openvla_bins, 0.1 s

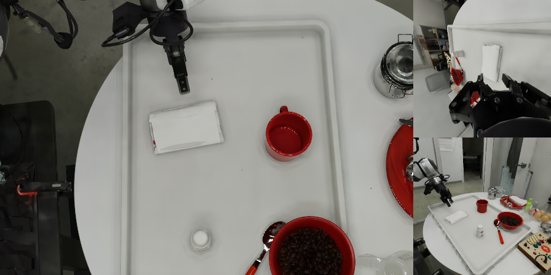R -48 -109 1137, 19 85 49, -14 -47 87, 54. Camera 1149, 0 -26 -96

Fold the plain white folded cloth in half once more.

128 125 125 128 128 128 255
